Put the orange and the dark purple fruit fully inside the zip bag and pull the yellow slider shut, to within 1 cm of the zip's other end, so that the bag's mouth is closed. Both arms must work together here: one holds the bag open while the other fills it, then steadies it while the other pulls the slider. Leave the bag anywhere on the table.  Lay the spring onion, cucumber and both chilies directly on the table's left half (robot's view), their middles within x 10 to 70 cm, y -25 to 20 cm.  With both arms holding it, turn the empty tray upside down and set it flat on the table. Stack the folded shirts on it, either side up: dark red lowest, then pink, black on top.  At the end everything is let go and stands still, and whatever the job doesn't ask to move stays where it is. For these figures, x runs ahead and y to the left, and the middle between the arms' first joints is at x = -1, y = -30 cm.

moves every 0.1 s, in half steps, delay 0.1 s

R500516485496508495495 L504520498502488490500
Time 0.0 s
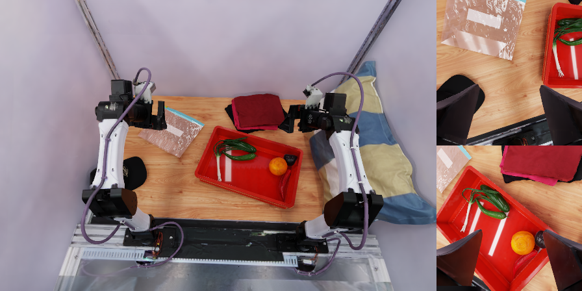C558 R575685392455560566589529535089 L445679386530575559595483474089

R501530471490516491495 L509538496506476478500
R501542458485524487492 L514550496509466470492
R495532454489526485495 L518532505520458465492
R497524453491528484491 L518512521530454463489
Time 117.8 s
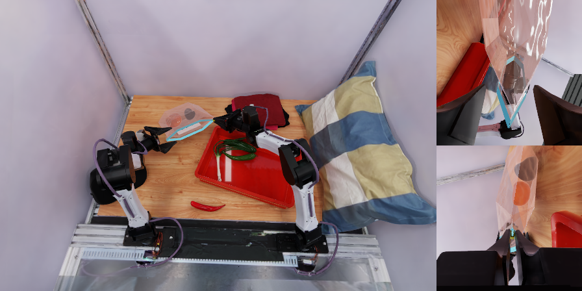C558 R501717423431531565517595474007 L452721403566520572480412543065

L500502511497494499460
L501504508497496499468
R497500497 L501504508497496499472
R497502497 L503502507497496499478
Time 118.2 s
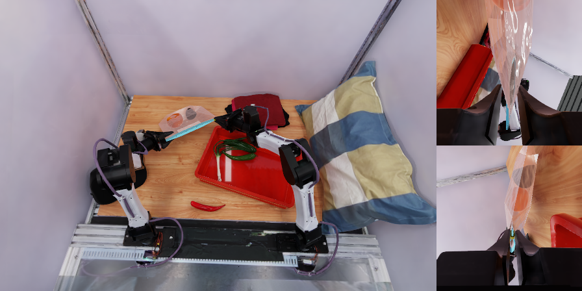C558 R502717424432530567517595474007 L452721404565520573479412543023

R497502497 L503502507497496499478
R497502497 L502502505497496499478
R497502497 L500502504
R497500497
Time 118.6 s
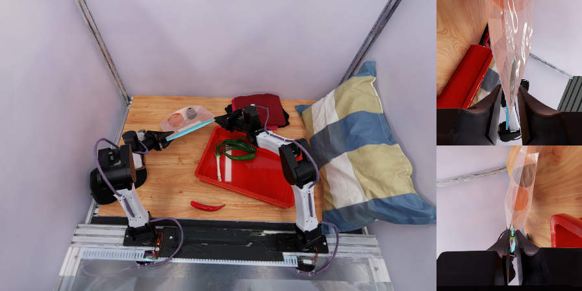C558 R502717424432530567517595474007 L453721404565520573479412543023

R497500497 L496502502
R497500497 L496502502
R497500497 L496502502
R497502497
R497502497
R497502497
R497502497
R497502497
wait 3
R485500491
R472500486
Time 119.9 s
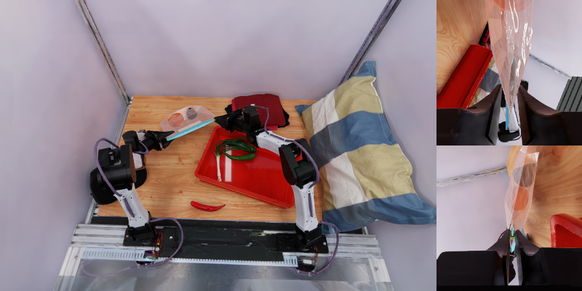C558 R502717424432530567517595474007 L453721404565520573478412543023

R449500474
R429500463
R417498456
R408496451 L503500497
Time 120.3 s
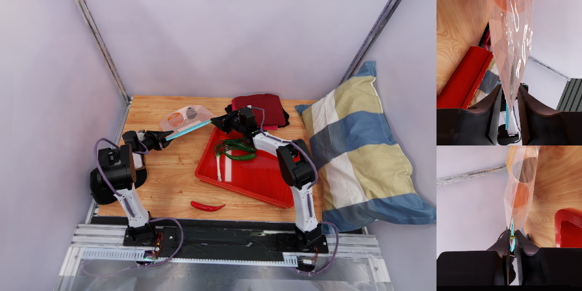C558 R497717422433531567518595474007 L452721405564521574478413543022

R405496448 L505500496
R403494449 L507498495
R403492449499494503494 L505498496
R399492450500494504494 L505498496
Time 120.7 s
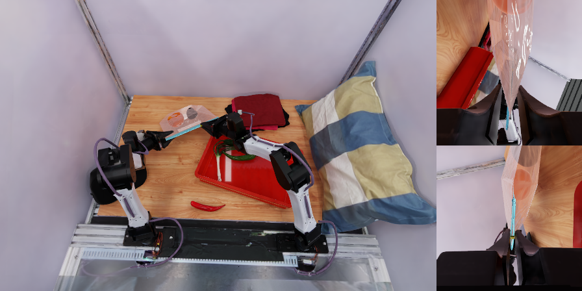C558 R486717415434532568518595473007 L452721405564521574477413544022

R395492450500492504494 L505498498
R391492450502492505494
R391490450503492507494
R391488450503492507494
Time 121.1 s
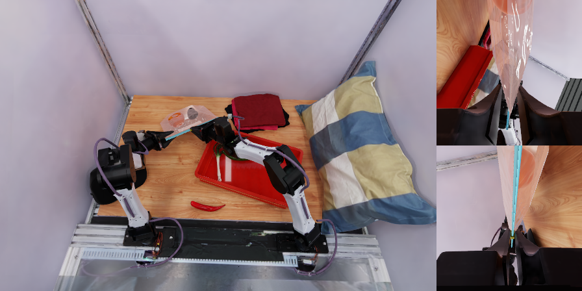C558 R474717409435534568520594472007 L452721405564520574477413544022

R416488463504492509494
R421486465504492509494
R426484467504492509494
R425484468504492509494
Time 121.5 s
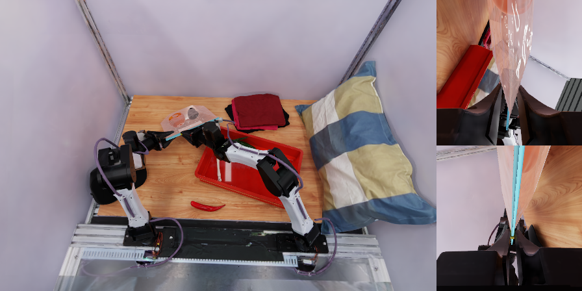C558 R464718404435535568520594471007 L453721405565520574477413544022

R434482474504492509494
R441482476506492508494
R446480478506492508494
R446480478507492510494
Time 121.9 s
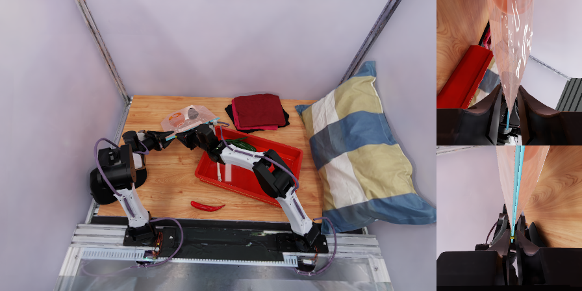C558 R459719401435535567520593471007 L453721405565520574478413544022

R450478481507494510494
R452478480507492510494
R453478482507492510494
R453476482507492510494
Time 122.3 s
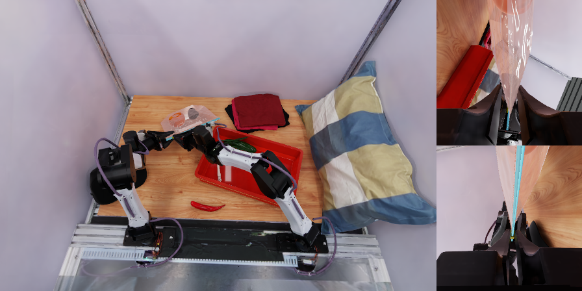C558 R456719400435535567520593470007 L453721404565520573478413543022

R450476481507492510494
R453476482507494510494
R459476485507494510494
R464476487507494510494
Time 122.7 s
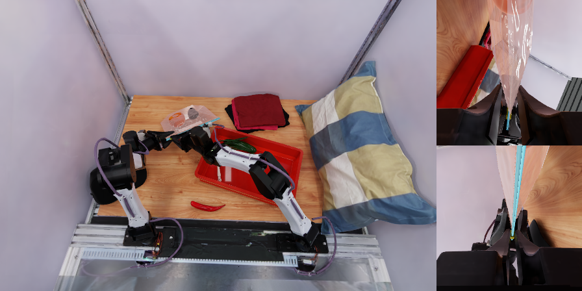C558 R453719398435536567521593470007 L453721405565521573478413543022

R469476490507494510494
R469476490507494510494
R469476490507494510494
R473476492507494510494
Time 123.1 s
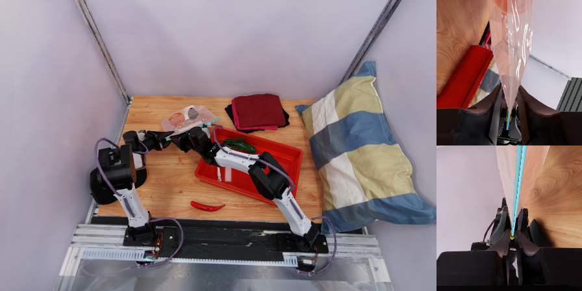C558 R452719398435535567521593471007 L453721405565521574478413544022

R480476494506494508494
R485476496506496508494
R487476495506496508494
R487476495506496508494
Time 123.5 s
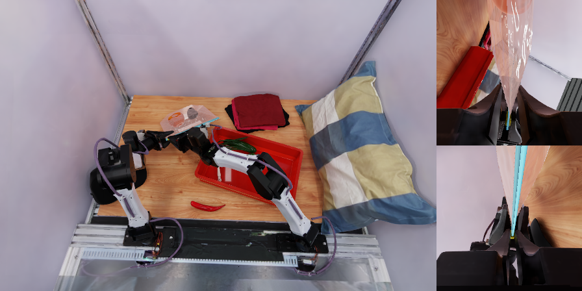C558 R451719398434535567520594471007 L452721405564521574478412543022

R489478496505496507494
R489478494505496507494 L503500497
R489478496505496507494 L503500497
R491480495504496505494 L503502497
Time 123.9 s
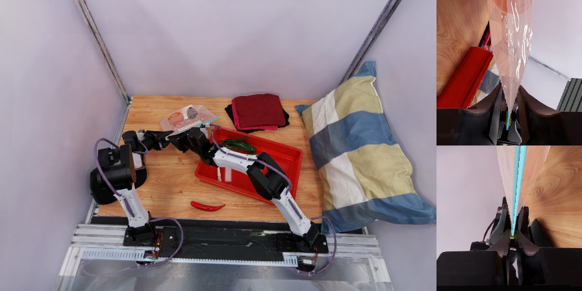C558 R451719398434534567520594472007 L452721405564520574478412543022

R491480495502496505494 L503504497
R491482495502496505494 L504504498
R493482494502496505494 L504504498
R493484494 L505506496
R493484494 L505504496
R493484494 L505506496
R493486494 L505506496
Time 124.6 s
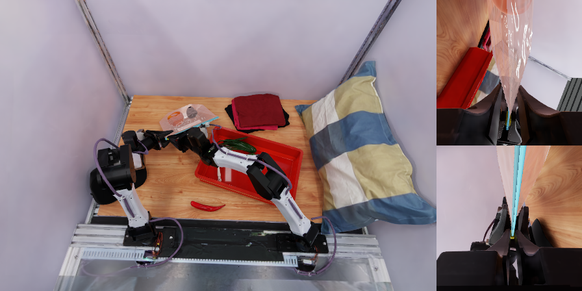C558 R450718398433533567519594473007 L452721405563520575478412542022

R494486496 L505508496
R494488496 L505508496
R496488495 L505508496
R496488495 L505508496
R496490495 L505508496
R496490495 L505510496
R496490495 L505510496
R496490495 L505510496
R496490495 L505510496
R496490495 L505510496
R496490495 L505510496
R496490495 L505510498
R496490495 L505510498
R496490495 L505510498
R496490495 L505510498
R497496499501498502514 L505510498
R500500500501498502510 L505510498
R501500497501498502518 L505510498
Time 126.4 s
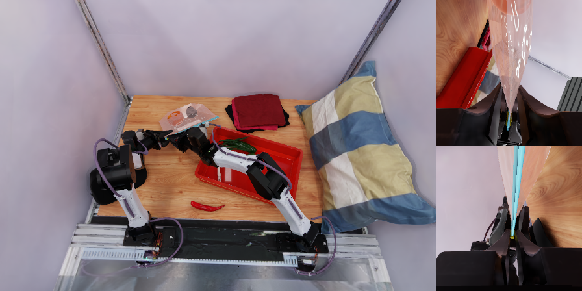C558 R448715396429528564516596475012 L452720405563520575478412542022

R534544522494516485508 L503506497
R600590552484534470507 L496502500
R615610578481544462500 L496502500
R617618588480546461500 L496502500
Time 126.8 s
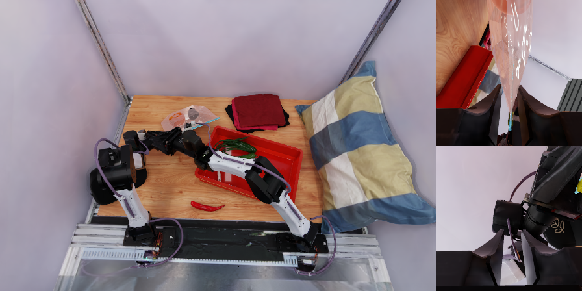C558 R438702382415513551505599484025 L453721405564521574478413544022

R602618597480548461500 L496502500
R596636600479548457500 L496502500
R596650600475548454500
R596652600475548454500
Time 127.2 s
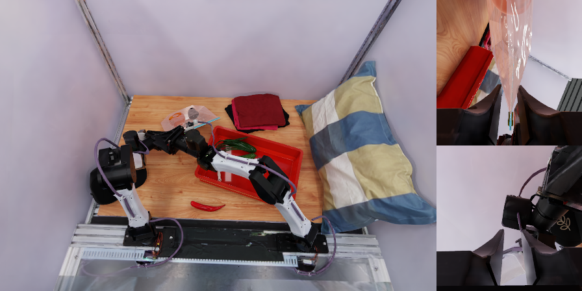C558 R440697382415509551502599486025 L453721405564521574478413543022

R591646593476546456500
R576632574478542460500
R577596532482534464500
R583564494487526471500
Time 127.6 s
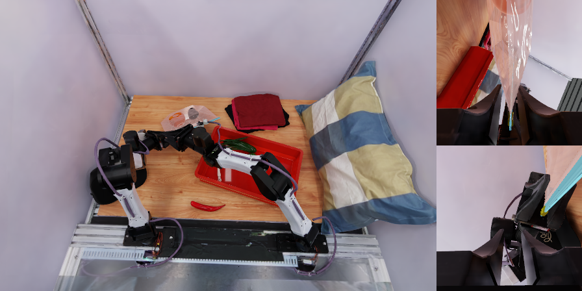C558 R449708392422519560509598480025 L453721405564521574479412543022

R570540480490518476500
R568512490502510475500 L491508524506510504490
R563504505511502471500 L480518548512518508490
R567524508513498464500 L472520565516520511490
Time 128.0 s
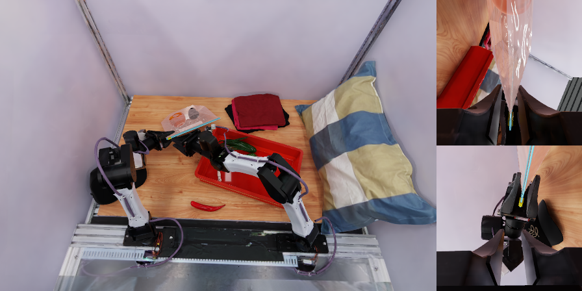C558 R458710388425526561515596477025 L453722406566520573480412543022

R573542512511496456500 L466522572518522512490
R576552508511492451500 L469522568517524514490
R570558500509490450500 L474520564516526512490
R571558497511488449506 L472520565517526514490
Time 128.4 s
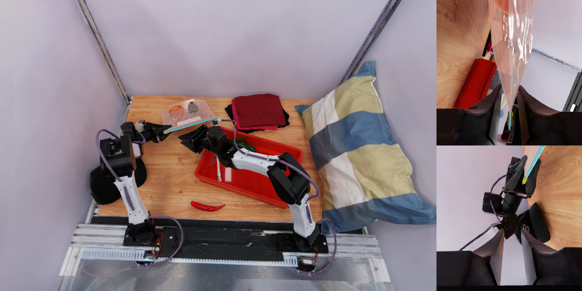C558 R467708389424528559525596487025 L448726418572517568488408536022

R573556496511486449506 L472522565519528513490
R570558495509488450505 L474520560517526514490
R581560495511484445500 L475530557519528513490
R591560493514482442500 L476538550520530515490
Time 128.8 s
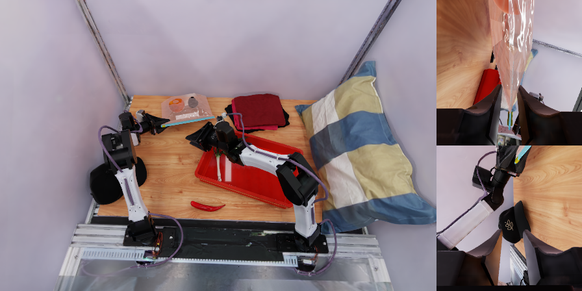C558 R475708389423533555539592499031 L443731430578516561498404528022

R601564491516478436500 L483550531519532513490
R607564490515478434500 L491562510516528512490
R606564488517476434506 L499550487505520507490
R606568484514474433506 L504534483497512503490
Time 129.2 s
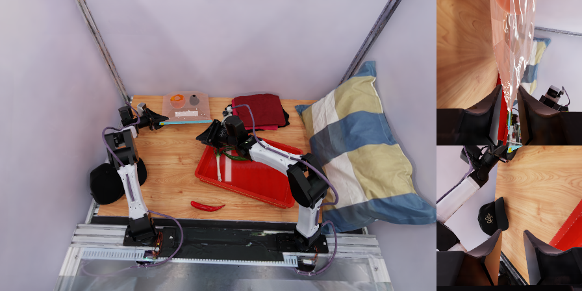C558 R487709390425541551555582515032 L440737437584514552508401514022

R608570483514474433507 L504516485494508501527
R610568482514474433500 L503504492495504498528
R612562481514474433500 L502500495495504498526
R614558481514472433500 L501498497
